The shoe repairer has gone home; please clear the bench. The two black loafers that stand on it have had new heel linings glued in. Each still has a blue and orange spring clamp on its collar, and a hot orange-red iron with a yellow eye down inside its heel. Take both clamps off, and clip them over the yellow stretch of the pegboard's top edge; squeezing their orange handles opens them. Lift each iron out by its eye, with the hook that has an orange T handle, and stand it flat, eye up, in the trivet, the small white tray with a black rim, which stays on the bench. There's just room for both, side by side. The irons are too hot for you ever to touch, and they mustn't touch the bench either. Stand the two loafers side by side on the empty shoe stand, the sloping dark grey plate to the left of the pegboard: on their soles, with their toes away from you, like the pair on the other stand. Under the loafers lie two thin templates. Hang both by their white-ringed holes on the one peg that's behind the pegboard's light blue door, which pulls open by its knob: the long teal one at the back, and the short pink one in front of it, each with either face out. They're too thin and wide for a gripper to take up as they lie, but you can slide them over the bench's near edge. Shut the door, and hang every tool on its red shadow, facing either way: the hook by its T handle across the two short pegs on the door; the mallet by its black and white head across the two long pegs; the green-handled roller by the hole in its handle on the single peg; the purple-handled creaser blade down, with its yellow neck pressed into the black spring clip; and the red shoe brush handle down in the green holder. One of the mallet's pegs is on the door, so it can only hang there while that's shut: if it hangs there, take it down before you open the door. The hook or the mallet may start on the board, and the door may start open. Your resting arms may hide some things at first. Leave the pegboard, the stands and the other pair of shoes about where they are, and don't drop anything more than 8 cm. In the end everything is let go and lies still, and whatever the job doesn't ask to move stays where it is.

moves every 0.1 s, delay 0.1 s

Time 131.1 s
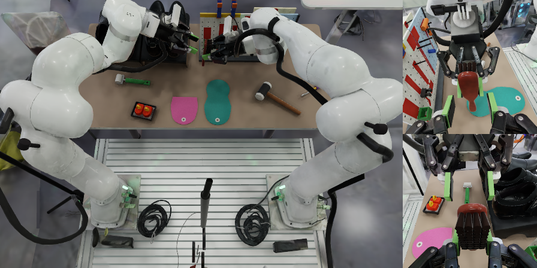C568 R501739439411544509510499600031e595659333 L492727438585552492491499400048e402660333

R501501503494502494490 L475494491502500511500
R501501506489503488490 L475502488502500516500
R500499508487504484490 L471497486502500519500
R500500508487505485490 L468494485502500518500
R503502508489507485490 L468500486502500519500
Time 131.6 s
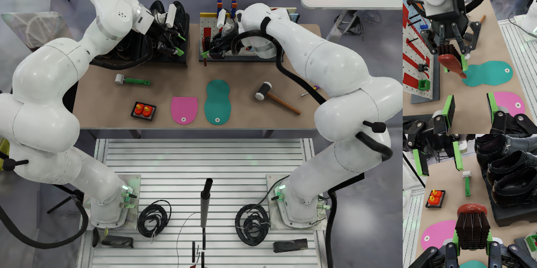C568 R501739441421561505517514598031e594659335 L477724432568573493490500400048e396658324

R502500509490507485490 L470500488502500519500
R501500508490508484490 L470501488502500519500
R501500509491509484490 L469503491502500518500
R502501509493511485490 L469509494503500518500
R502500508494512485490 L469512495503500519500
